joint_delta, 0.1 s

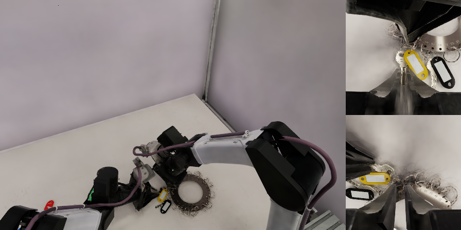R joints 19 101 59 -22 -7 -14, 346 -176 32, 38 26 -89, 56 -83 0, 14. L joints -40 131 70 38 41 13, 344 -121 19, 8 -94 -34, -99 -10 3, 6. Camera -33 0 714, 67 -33 -66, -44 -90 0

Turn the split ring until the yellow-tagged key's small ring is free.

R509496499494505510499 L500499498510501501494
